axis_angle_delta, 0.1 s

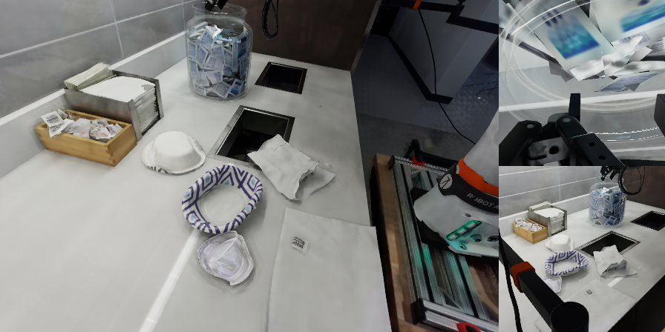R 740 -289 255, 55 -8 -83, 15 99 0, 59. Camera 380 499 396, 17 -72 -67, -94 -32 10

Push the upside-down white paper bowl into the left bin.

position: -5.0 1.1 3.9; rotation: 0.07 1.00 0.01 2.9; gripper: 5.9
